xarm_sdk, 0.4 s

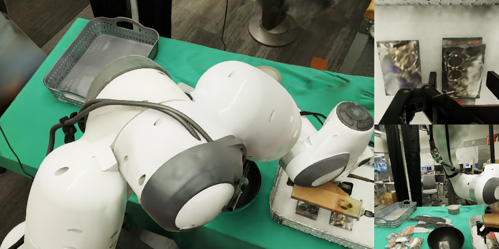R 515 -250 44, 1 -5 -100, -23 97 -5, 65. Camera 10 -227 961, 45 32 -83, 58 -82 0
arm.set_servo_cartesian([514.6, -249.6, 44.5, -177.0, -0.2, -166.6])
arm.set_gripper_position(684)

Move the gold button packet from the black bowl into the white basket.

arm.set_servo_cartesian([515.0, -253.0, 49.1, -176.3, 0.0, -166.6])
arm.set_gripper_position(682)
